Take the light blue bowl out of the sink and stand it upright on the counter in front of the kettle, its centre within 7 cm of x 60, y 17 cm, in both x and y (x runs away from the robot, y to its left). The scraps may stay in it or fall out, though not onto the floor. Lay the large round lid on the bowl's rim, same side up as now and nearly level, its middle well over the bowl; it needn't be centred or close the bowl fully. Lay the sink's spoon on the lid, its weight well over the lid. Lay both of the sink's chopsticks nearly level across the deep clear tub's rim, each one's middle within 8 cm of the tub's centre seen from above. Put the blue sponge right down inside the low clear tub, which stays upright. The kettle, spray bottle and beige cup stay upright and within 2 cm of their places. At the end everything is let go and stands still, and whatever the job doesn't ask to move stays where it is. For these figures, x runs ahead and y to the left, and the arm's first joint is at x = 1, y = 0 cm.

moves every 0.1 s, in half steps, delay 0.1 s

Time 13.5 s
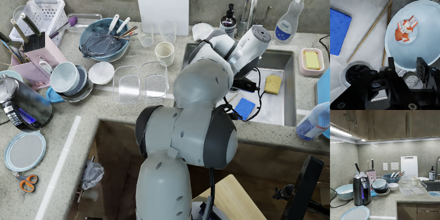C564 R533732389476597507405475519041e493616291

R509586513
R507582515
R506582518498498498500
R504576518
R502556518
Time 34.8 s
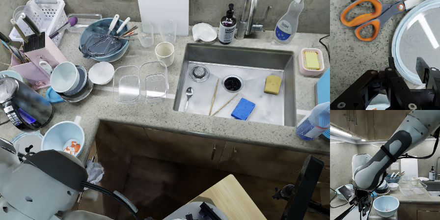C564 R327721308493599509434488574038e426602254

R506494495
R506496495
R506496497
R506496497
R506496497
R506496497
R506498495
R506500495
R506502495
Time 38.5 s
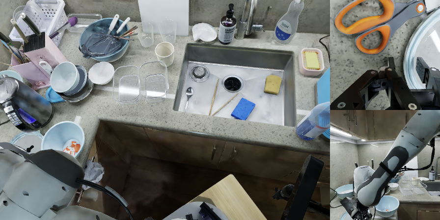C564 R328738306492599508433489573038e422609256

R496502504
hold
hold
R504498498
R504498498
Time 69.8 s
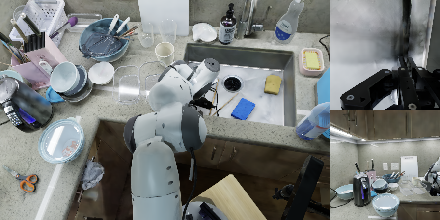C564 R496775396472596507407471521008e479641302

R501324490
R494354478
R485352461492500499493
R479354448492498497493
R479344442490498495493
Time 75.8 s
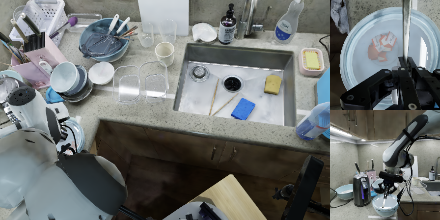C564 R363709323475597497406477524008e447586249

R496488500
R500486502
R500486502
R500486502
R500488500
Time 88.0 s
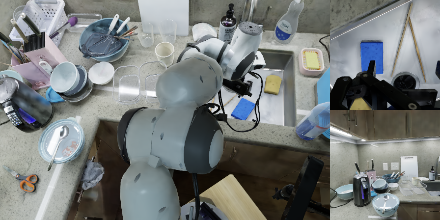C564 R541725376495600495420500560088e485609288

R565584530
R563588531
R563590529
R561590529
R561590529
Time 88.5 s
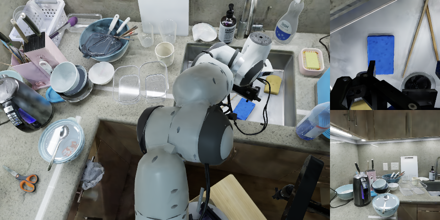C564 R552740377495600494420500560088e492621294

R544566526
R540560527
R536552527
R532548525
R530542523
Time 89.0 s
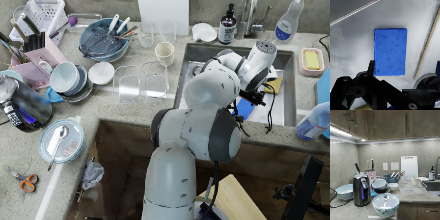C564 R559751379495600494420500560088e498631297

R526540520
R524536520
R520532518
R520528518
R518526517
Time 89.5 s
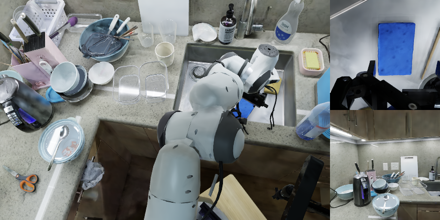C564 R563757379495600494420500560088e501637298

R518526517
R515526515
R513524515
R509520513
R507514513
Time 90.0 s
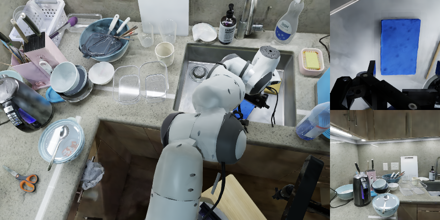C564 R565759380496600494420500560088e503640298

R505510514
R503508514
R503508512
R505510510
R505508506
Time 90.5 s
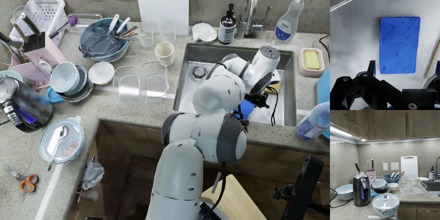C564 R565760381496600495420499560088e503641298

R504506504
R502502502
hold
hold
hold
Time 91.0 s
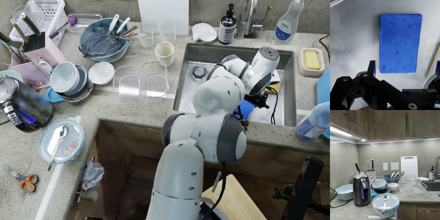C564 R566761382496600496420500560088e503643299

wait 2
R499518492496500502500
R499536488492500505500
R499554486490500505500
R497562490490500505500
R499554494492500505500
R498544498
R498534500
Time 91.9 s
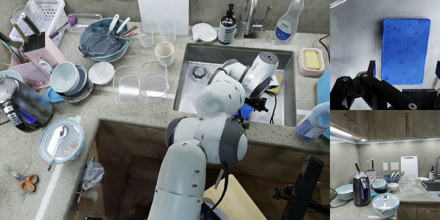C564 R566770380494600493419500559088e505649299

R498520502
R496516502
R496514500
R496514500
R496516498
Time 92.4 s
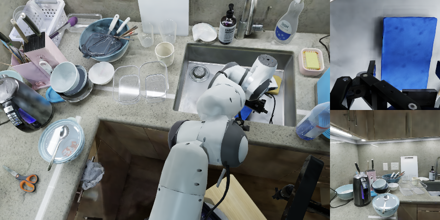C564 R566774380494600492419500558088e506654299

R496516498
R496516498
R496516498
R498512498
R498508498
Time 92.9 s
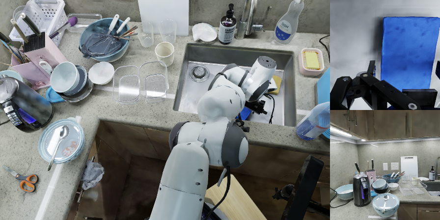C564 R566776380494600492418500558088e507656299

R496504498
R496502498
R496502498
R496502498
hold
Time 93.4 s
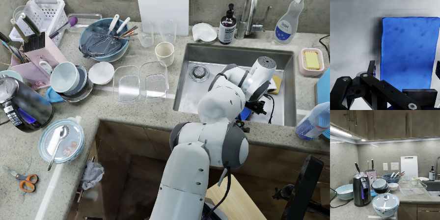C564 R566777380493599492419499559088e507657299

hold
hold
hold
hold
hold
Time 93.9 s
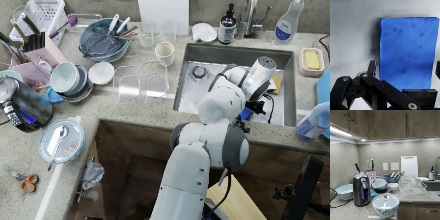C564 R565777380493599492420499560088e507658299

hold
hold
hold
hold
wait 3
R500498500500500500460
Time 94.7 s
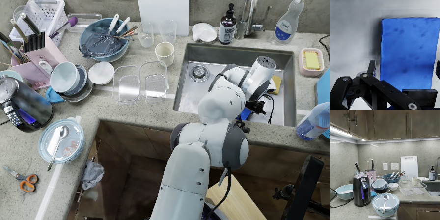C564 R566777380493599491420500559088e507658299

R500498500500500500460
R500498500500500500460
R500498500500500500460
R500502498500500500460
R500502496500500500460
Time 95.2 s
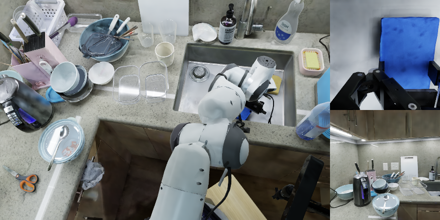C564 R566777380494599491420500559064e507657299

R500502498500500500460
R500502498
R500502498
R500502498
R500502498
R500502498
R500500498
R500500498
R500500498
R498474498
R498446500
R480408506500496500490
R461374513502492498490
R433358518500486498490
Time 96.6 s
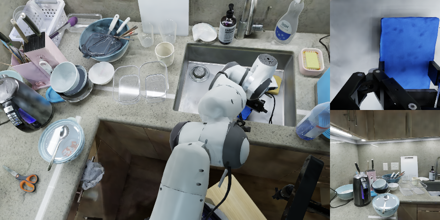C564 R566772381494600492420500560064e506653299

R413356518500482498490
R407362514498482498490
R408370508498482496490
R416376505498482496490
R420378505497482494490
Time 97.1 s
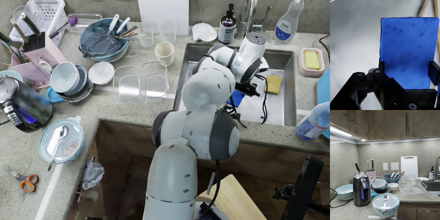C564 R551748389496600493415500552064e497635299

R422384505498482496490
R422390507500482496490
R424400507500484496490
R426410504499484494490
R428422502499486494490
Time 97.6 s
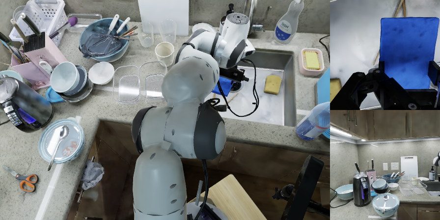C564 R536729393499600493409502542064e488622295

R428428502499488494490
R426434500500488496490
R424438501500490496490
R422442499500490496490
R420444499500490496490
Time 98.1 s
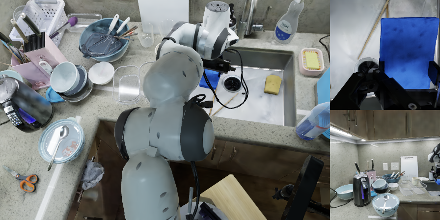C564 R521719396501600494406503533064e481615292

R417448497499490494490
R415452497499490494490
R413458498500490496490
R411460498502490496490
R411464496502490496490
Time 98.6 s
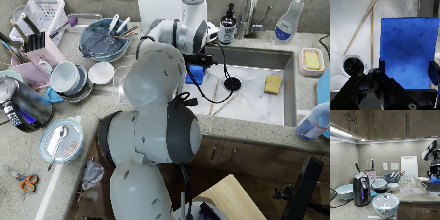C564 R504712398504600494403505525064e474611289

R411468496502492496490
R409472496502492496490
R409476496502492498490
R409478496502492498490
R409482496502492498490
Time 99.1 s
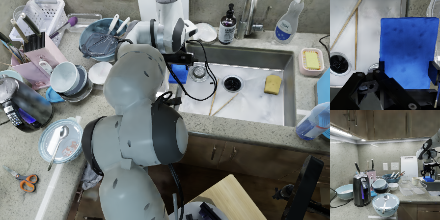C564 R487709398506600495402507518064e467608287

R409482496502490496490
R407484496504490496490
R407484498504492498490
R407486498504494498490
R410486500504494498490
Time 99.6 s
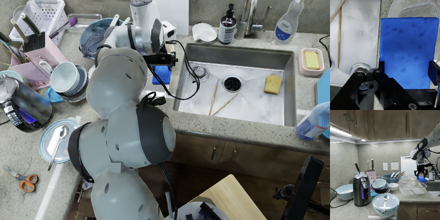C564 R469709398508600495401508512064e461608285

R410486502504494498490
R410486506504494498490
R409486510504494498490
R409488512504492496490
R409492514504492496490
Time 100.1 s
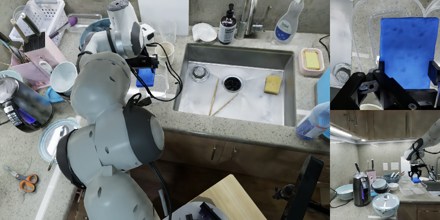C564 R451709396508600496401508507064e456608284

R409498516504492496490
R411504518503492494490
R437504520503494494490
R445506519503494494490
R451508518502494496490
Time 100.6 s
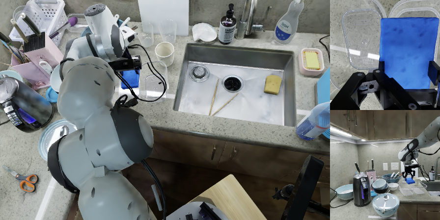C564 R434710396509600498400509501064e451610283

R453506518502494496490
R459504518502494496490
R468508519502496496490
R475510516502496496490
R481510516
